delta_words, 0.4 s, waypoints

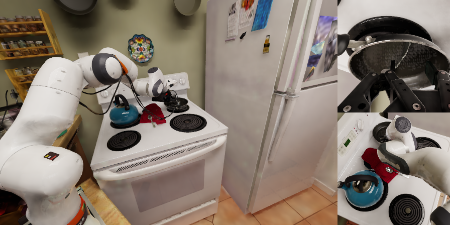R -17 397 1026, 26 83 50, -89 1 45, 52. Camera 462, -4 43 90, 100 9 0

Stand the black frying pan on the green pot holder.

R right 18 up 59 near 55 ccw 11 open 1
